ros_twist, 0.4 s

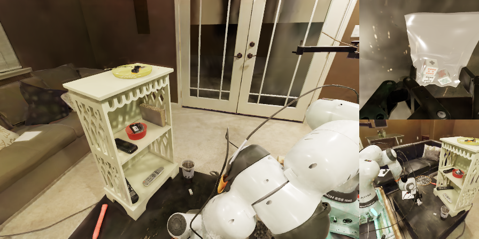R 461 130 19, 8 -41 -91, 99 17 1, 62. Camera 254 561 963, 39 -76 -51, -90 -44 -3

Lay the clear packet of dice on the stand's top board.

twist: {linear: {x: -0.001, y: 0.001, z: 0.018}, angular: {x: 0.00, y: 0.00, z: 0.00}}
gripper: {position: 0.023}
